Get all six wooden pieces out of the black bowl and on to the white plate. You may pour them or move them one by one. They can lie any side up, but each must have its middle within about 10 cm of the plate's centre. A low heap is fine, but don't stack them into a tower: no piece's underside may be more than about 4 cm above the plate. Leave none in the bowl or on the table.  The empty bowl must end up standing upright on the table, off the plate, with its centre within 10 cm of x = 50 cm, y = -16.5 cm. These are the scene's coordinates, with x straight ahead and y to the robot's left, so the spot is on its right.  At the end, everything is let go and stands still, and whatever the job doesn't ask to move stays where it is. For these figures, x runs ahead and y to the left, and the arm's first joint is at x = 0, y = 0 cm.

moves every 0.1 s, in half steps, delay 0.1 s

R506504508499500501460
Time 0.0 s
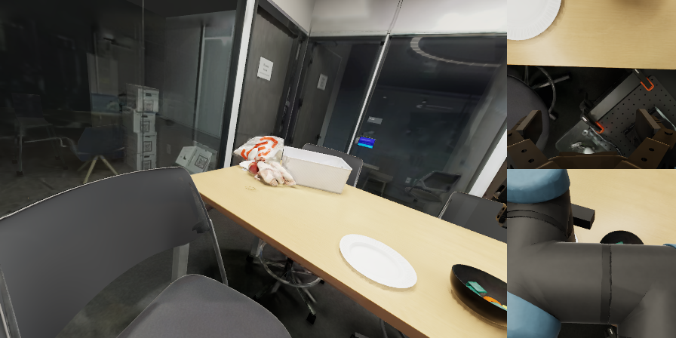C519 R630534322500600500581500441085

R512508516496502502460
R532522545486504506460
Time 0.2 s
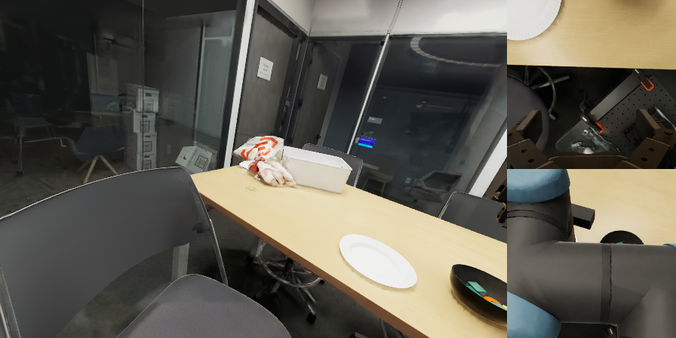C519 R631534322500600500581500441084

R551536571479508511460
R574552600468510517469
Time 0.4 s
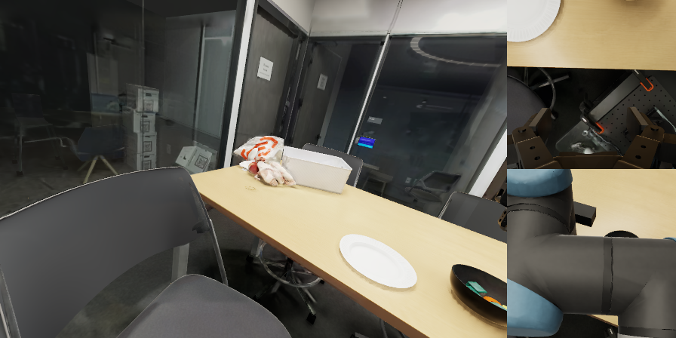C519 R633535325499600497580499440055

R589566622461514522483
R600576634456516525493
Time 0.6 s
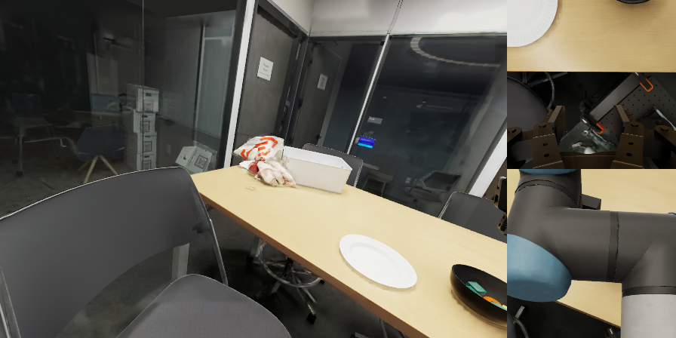C519 R636537329497600492579498439044

R606582642452516526495
R607588644450518528500
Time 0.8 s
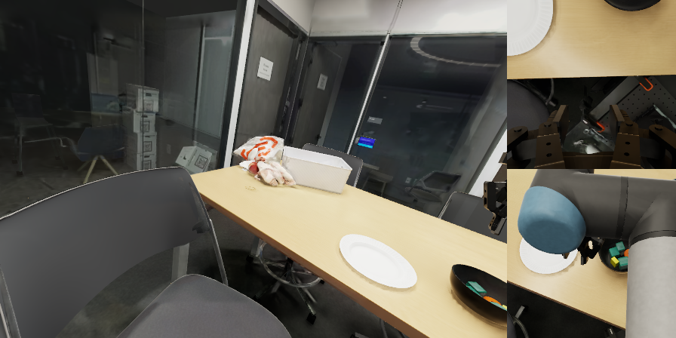C519 R643542339490598481577496436038

R609592645450518528500
R609600642450518528500
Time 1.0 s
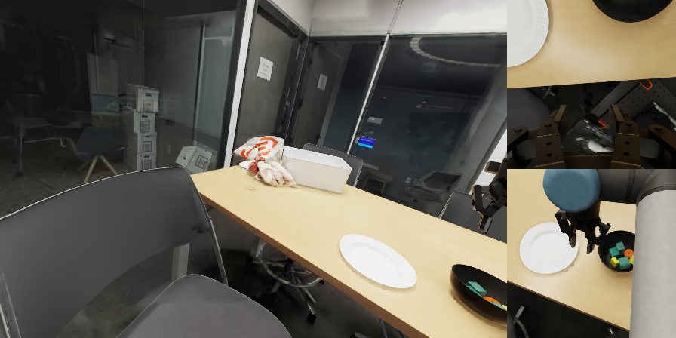C519 R650547348484595472575493434038

R608604639449518526500
R604614632449518526500
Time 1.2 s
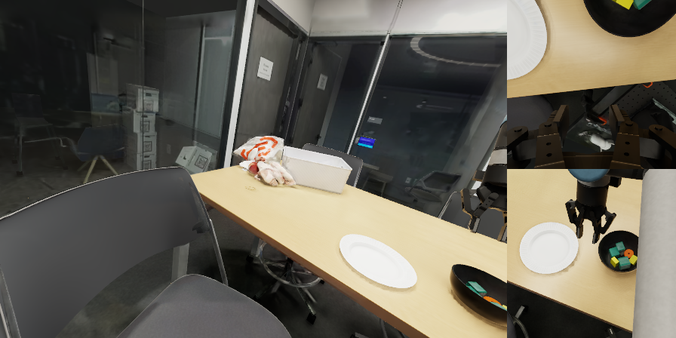C519 R656553357478590463573490432038

R601622627448518528500
R585630602452516526500
